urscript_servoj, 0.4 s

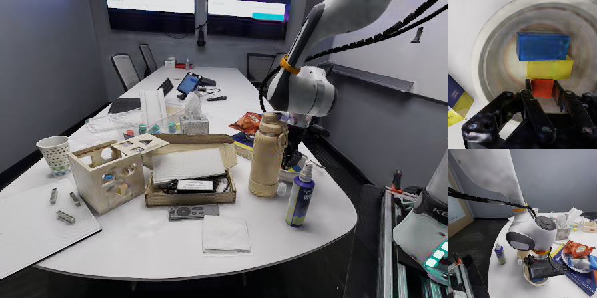R joints -1 16 -14 -149 45 163 -109, 397 -131 35, 6 12 -99, -78 63 3, 30. Camera 195 554 443, 50 -74 -45, -82 -57 5
servoj([-0.0095, 0.2832, -0.2500, -2.6020, 0.7794, 2.8436, -1.9008])
rq_move(164)

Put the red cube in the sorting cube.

servoj([0.0130, 0.2291, -0.2854, -2.6326, 0.7160, 2.8267, -1.8505])
rq_move(255)
